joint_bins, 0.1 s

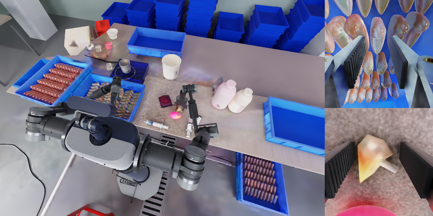R joints -49 75 65 -83 26 108 28, 559 -277 6, 12 -1 -99, -9 -100 0, 51. L joints -126 -89 148 -108 -35 143 15, 395 287 95, -8 33 -94, -100 -5 7, 29. Camera -135 -289 1122, 50 13 -85, 26 -96 1

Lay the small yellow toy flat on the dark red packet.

128 128 128 127 128 129 128 144 128 128 128 128 128 128 128 99
